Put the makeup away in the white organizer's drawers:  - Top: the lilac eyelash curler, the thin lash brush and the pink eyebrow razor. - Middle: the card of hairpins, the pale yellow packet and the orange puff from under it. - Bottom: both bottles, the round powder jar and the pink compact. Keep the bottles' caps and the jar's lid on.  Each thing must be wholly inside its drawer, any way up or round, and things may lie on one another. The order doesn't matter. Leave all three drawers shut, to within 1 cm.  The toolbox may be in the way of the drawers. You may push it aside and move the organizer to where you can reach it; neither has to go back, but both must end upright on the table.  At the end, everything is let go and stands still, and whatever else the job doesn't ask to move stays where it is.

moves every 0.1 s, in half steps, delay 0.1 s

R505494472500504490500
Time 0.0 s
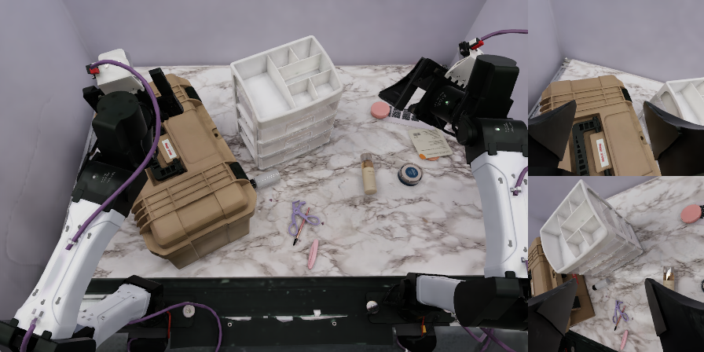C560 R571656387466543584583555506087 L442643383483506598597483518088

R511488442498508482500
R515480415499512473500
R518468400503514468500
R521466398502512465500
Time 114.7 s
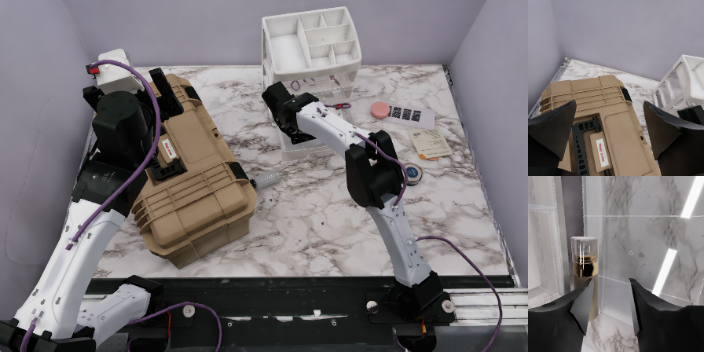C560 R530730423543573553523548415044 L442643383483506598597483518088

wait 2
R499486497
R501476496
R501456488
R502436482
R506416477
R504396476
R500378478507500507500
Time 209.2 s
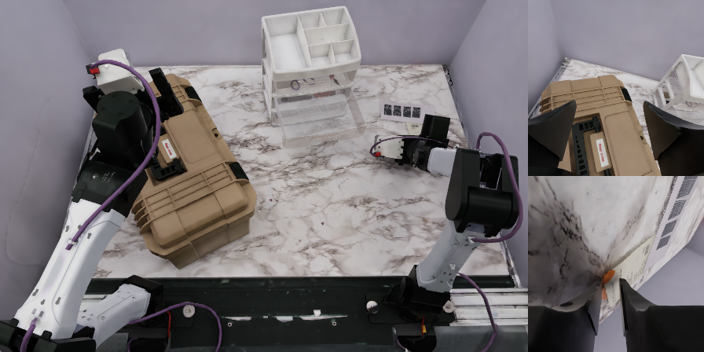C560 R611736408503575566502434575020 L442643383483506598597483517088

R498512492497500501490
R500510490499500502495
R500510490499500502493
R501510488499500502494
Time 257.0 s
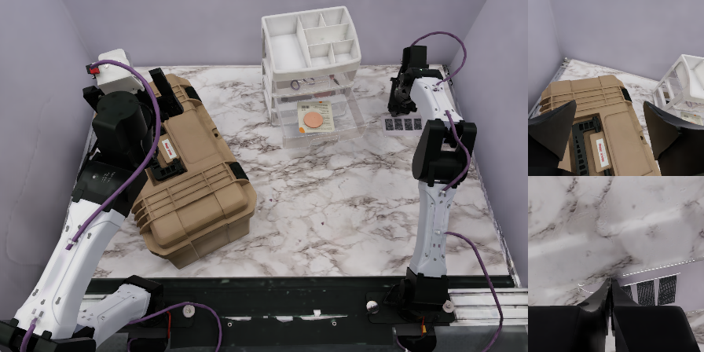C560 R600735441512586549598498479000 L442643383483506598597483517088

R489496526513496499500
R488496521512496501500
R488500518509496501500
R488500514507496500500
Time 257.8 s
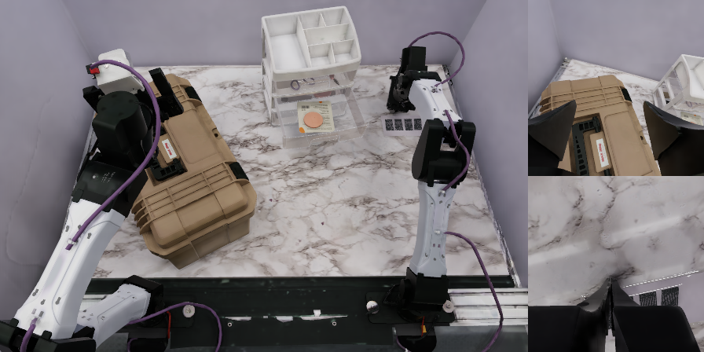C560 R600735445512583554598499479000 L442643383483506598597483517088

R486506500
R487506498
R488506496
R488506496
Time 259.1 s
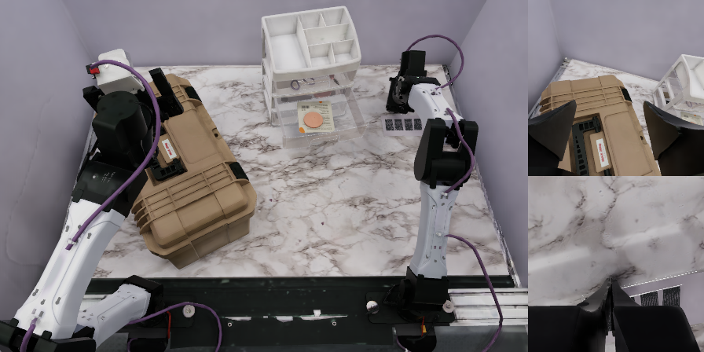C560 R600735444513580558598499479000 L442643383483506598597483517088

R479504428472492505500
R480504420469490506500
R482504413467490506500
R484504411465490508500
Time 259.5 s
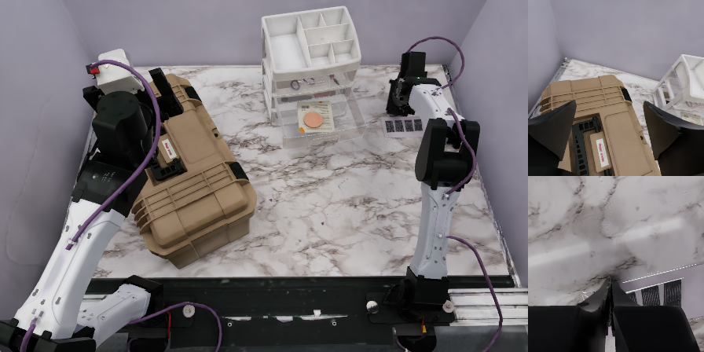C560 R599735441512583555598499480000 L442643383483506598597483517088

R489504410464490507500
R493504408464490507500
R497504408465488505500
R504502406465488505500
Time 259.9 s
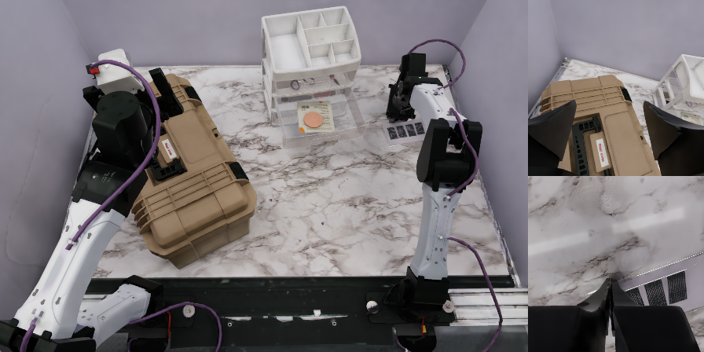C560 R598736435509587549598500482000 L442643383483506598597483517088

R509502409465490505500
R511502413465490505500
R512502423471492504500
R514502427472492502500
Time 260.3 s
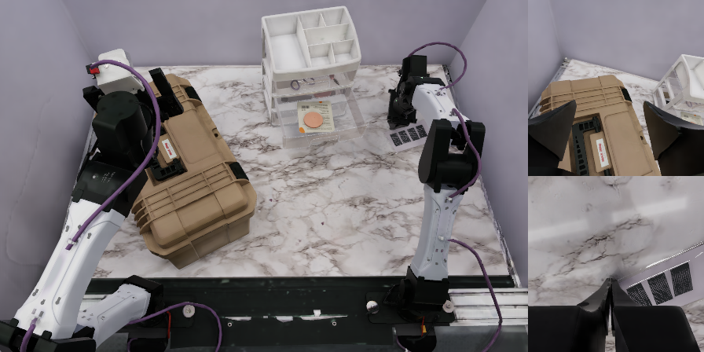C560 R597736429506590542599500485000 L442643383483506598597483517088

R514502430472494502500
R516502431472494502500
R514502434474494502500
R516500434474494502500
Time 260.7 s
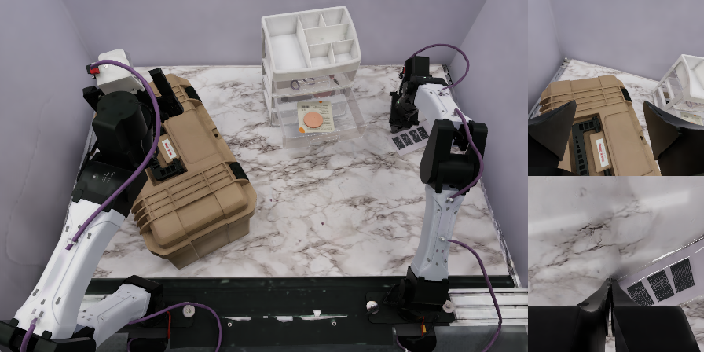C560 R598736426504592538599501487000 L442643383483506598597483517088

R516500434474494502500
R516500438474494502500
R514500441477496501500
R512500447480496501500
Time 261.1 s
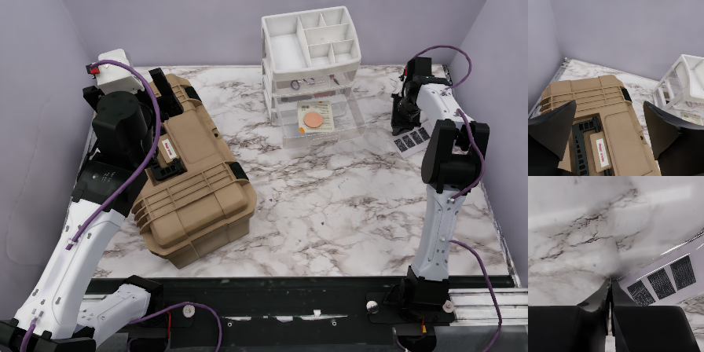C560 R598736424504593536599501487000 L442643383483506598597483517088

R511500452481496499500
R511500452481496499500
R511500452481496499500
R511500452481496499500
R511500452481496499500
R508490467483496500500
R505482479481496499500
R504460483483496500500
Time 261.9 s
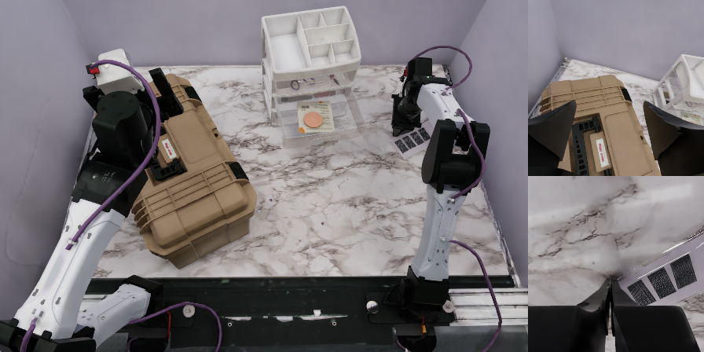C560 R598736423503594533599501488000 L442643383483506598597483517088

R505440496488496499500
R515432496496512499500
R519424501502528497500
R529428503508540496519
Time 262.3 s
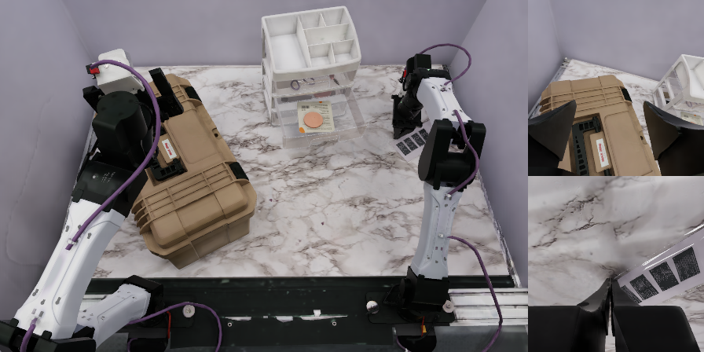C560 R598735420503597523599501486000 L442643383483506598597483517088

R537434506511550495519
R546440507513554495540
R549440510516556494532
R556438510516556494540
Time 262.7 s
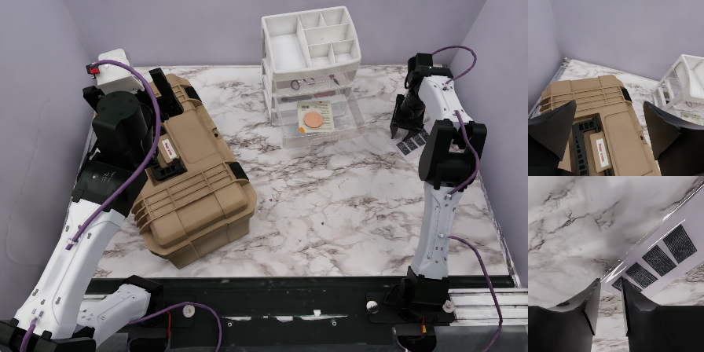C560 R601734418509598519593498464044 L442643383483506598597483517088

R558436508516556494537
R554434506515556493533
R554430506516556491517
R550430508516556491505
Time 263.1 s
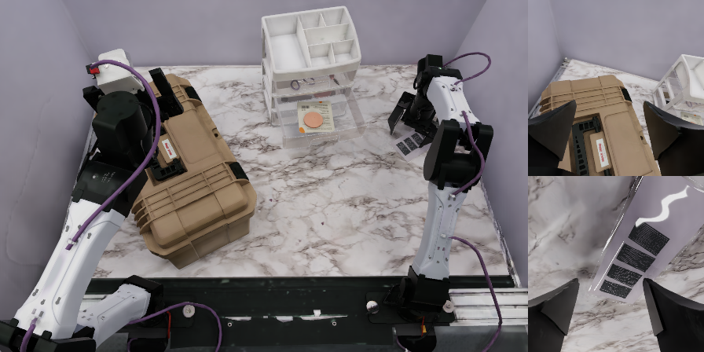C560 R608734416515598515581496442086 L442643383483506598597483517088

R551430511518558491500
R544438513518558491500
R540448513518556491500
R531450514516542491500
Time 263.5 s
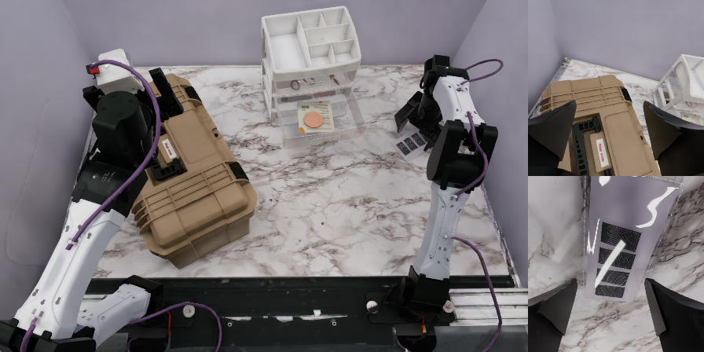C560 R612734415521597512567495425086 L442643383483506598597483517088

R526456515516528491500
R521462515513516492500
R521468515513510492500
R520474514512508494500
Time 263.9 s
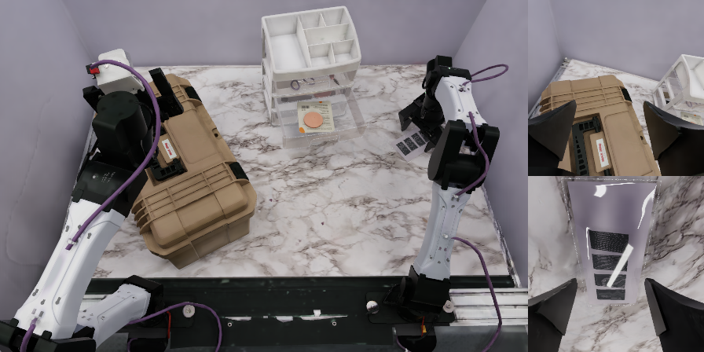C560 R613734415523597510556495417086 L442643383483506598597483517088

R520478514512506494500
R520470516513504495500
R521466519515504493500
R521462519515504493500
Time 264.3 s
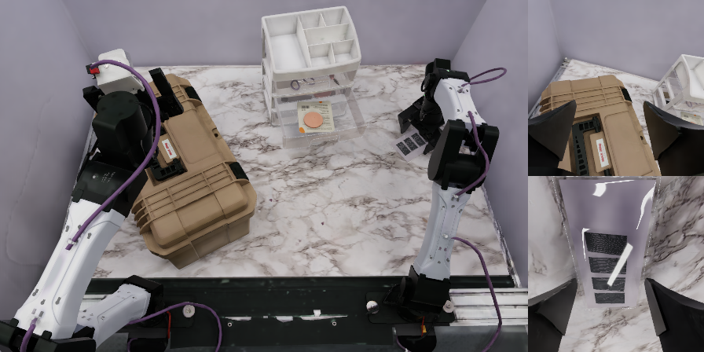C560 R613736415524597509555495417086 L442643383483506598597483517088

R518460520513504495500
R519458518513504495500
R519456518513504495500
R516458519512502494500
R514458519512502494500
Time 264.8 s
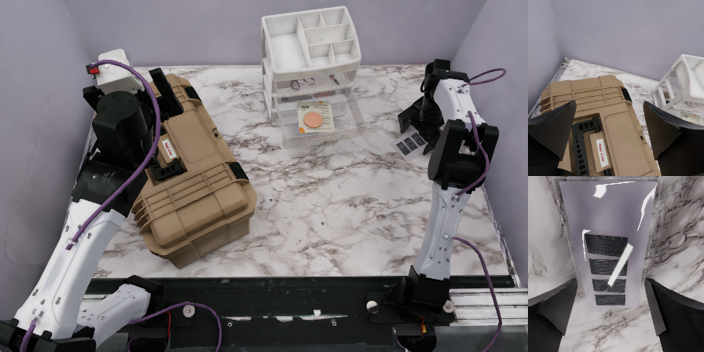C560 R614736415524597510555495417086 L442643383483506598597483517088

R512460518512502496500
R508466513509500497500
R503474507507500497500
R499482504
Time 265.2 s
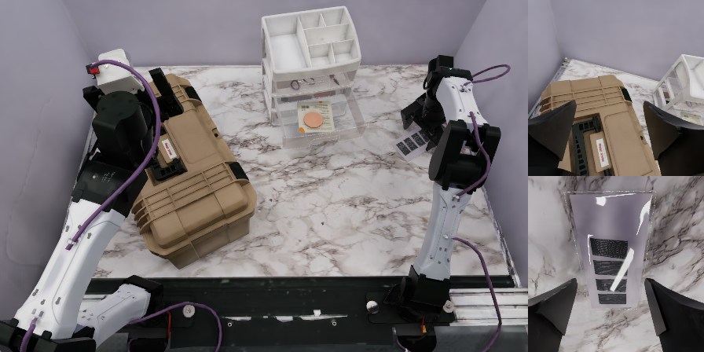C560 R616732417526596513554497416086 L442643383483506598597483517088

R498492503
hold
R500504500
R500504500
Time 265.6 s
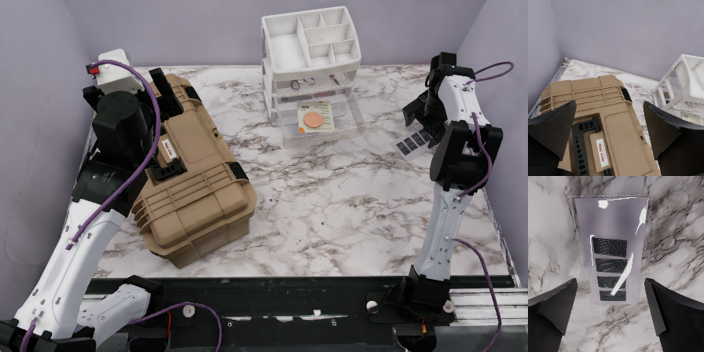C560 R616730417527595515554498416086 L442643383483506598597483517088

R500504500
R498504499
R498504499
R500504500
R500504500
R498504499
R498504499
R499504497
R501504498
R502510497
R505514496499496502500
R506518495
R503518492497494501500
R500518490496494502500
R496514488496494502500
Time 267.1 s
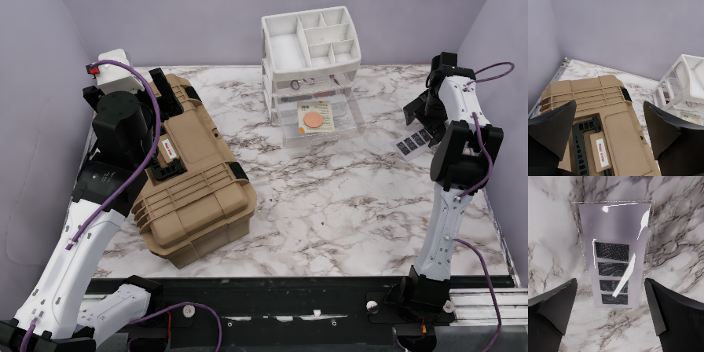C560 R617731418527595516554499416086 L442643383483506598597483517088

R495512489496494502500
R494512488496494502500
R495510489496494502500
R495506489496496502500
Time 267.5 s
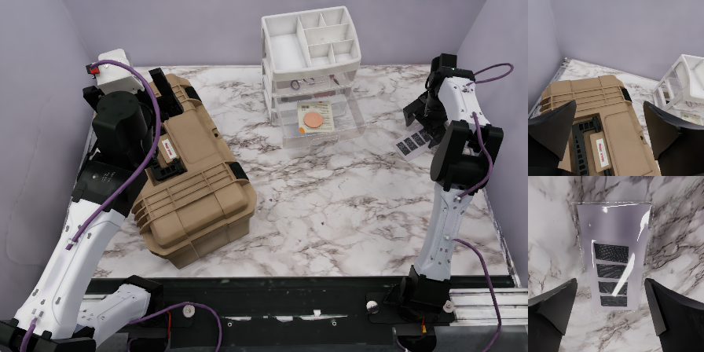C560 R617733417527595516555498416086 L442643383483506598597483517088

R496500495
R496496499
R497496498
R498496499
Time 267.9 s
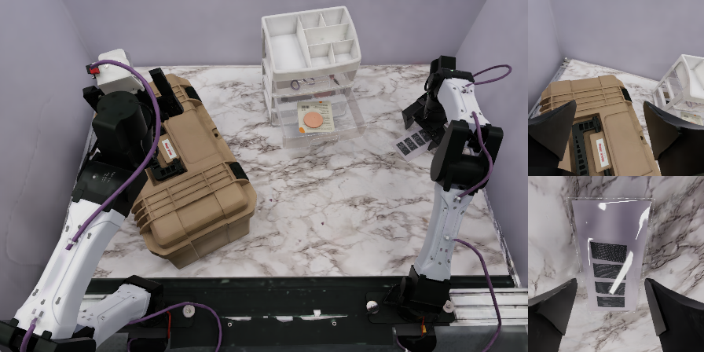C560 R616733417526595515556498417086 L442643383483506598597483517088

hold
hold
hold
hold
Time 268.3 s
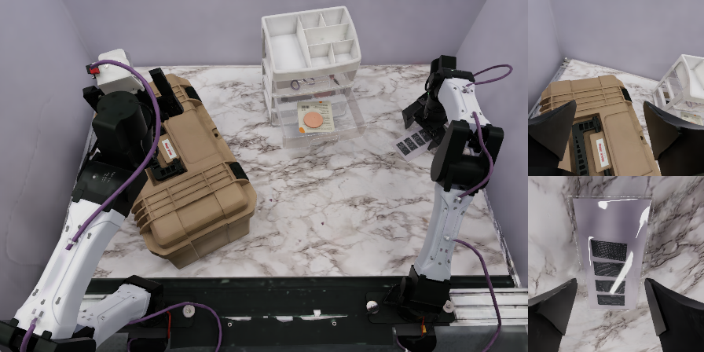C560 R616733417526595516556498417086 L442643383483506598597483517088

R503504499
R506508499
R506514499
R504520498
R503524499
R501520503
R501516506
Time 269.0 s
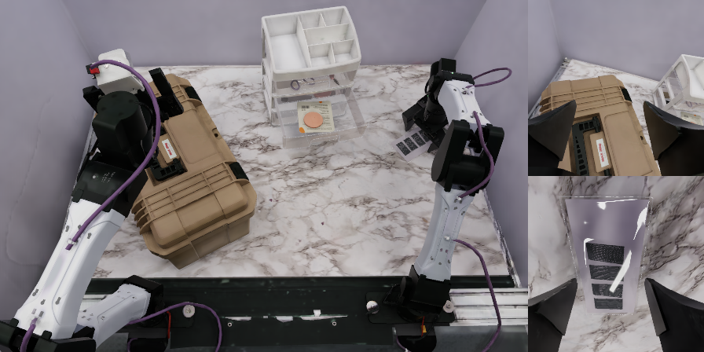C560 R617735416526595515556498417086 L442643383483506598597483517088

R501518503
R500518500
R500516500
R501508503
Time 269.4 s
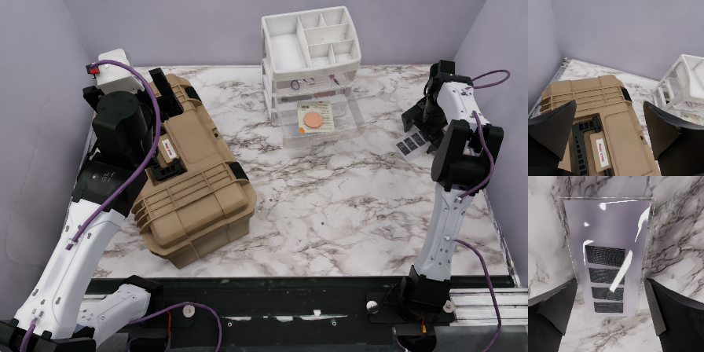C560 R617736416526595515556498417086 L442643383483506598597483517088

R501508503
R501508503
R501508503
R500508500
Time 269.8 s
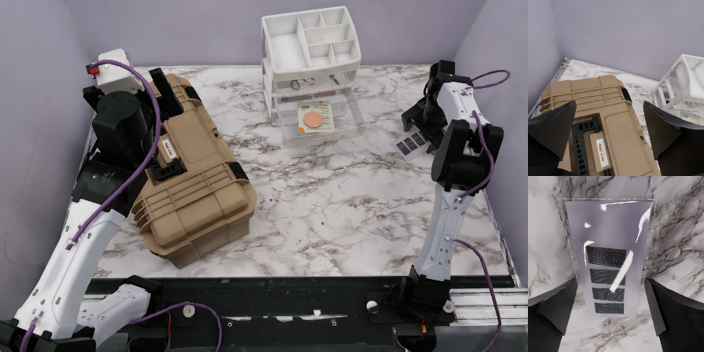C560 R617736416526595516556498417086 L442643383483506598597483517088

R500508500
R500508500
R499508497
R499508497
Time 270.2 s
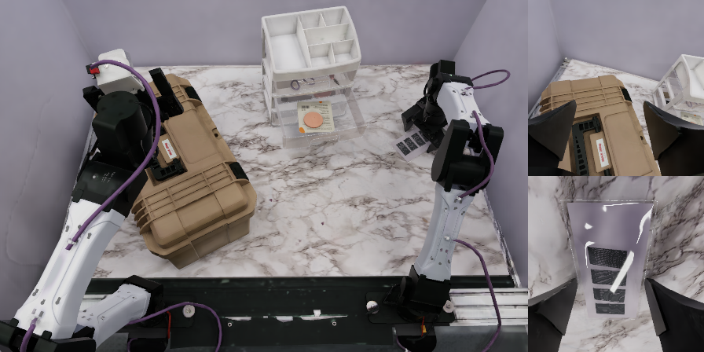C560 R617736417526595516556499417086 L442643383483506598597483517088

R499506497
R499506497
R499506497
R501506498
R499506497
R499506497
R499506497
R501506498
R499504497
R498504499
R500504500
R501504498
R501504498
R500504500
R500504500499500502460
R500504500499500502460
R501504498497500501460
R501504498498500499460
